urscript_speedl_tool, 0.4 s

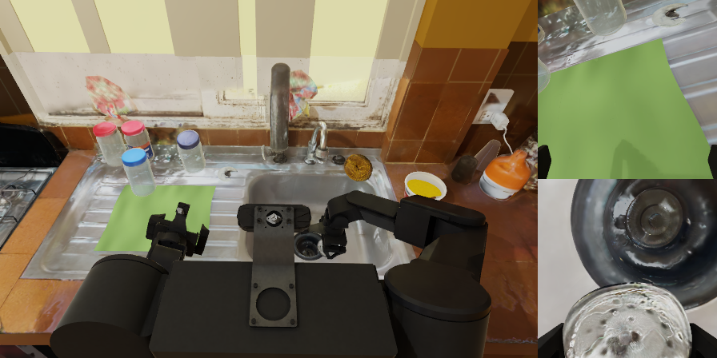R 195 877 616, -3 100 1, 0 -1 100, 74. L -222 691 557, -2 38 92, 95 29 -10, 99. Camera 907, 0 69 73, 100 -1 0

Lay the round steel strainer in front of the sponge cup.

speedl(in_tool([-0.003, -0.002, -0.075, 0.00, 0.00, 0.00]), a=5) # right
rq_move(115) # right
speedl(in_tool([0.000, 0.000, 0.000, 0.00, 0.00, 0.00]), a=5) # left
rq_move(3) # left
